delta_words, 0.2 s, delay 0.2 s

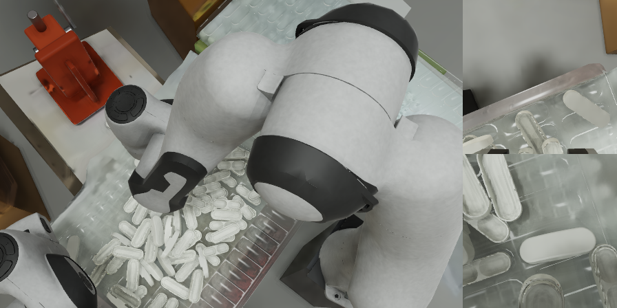R -156 953 296, 4 100 0, -55 2 83, 23. L -305 890 52, 1 100 0, -51 1 86, 33. Camera 1088, 0 95 30, 100 0 0

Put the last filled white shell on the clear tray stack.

R right 111 up 1 away 59 ccw 4 close 7 L right 0 tipaway 0 close 1
